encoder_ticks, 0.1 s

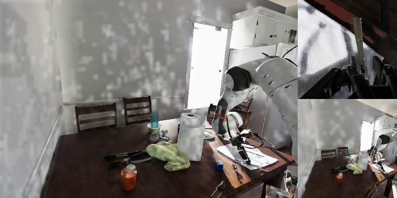R joints -30 43 -27 -114 -9 127 -55, 181 -463 26, -60 8 -80, -8 98 15, 34. Camera 174 570 572, 61 -77 -20, -78 -62 3
1706,2536,1737,755,1948,3495,1421,34

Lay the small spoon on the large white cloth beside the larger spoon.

1719,2482,1723,726,1956,3478,1443,34
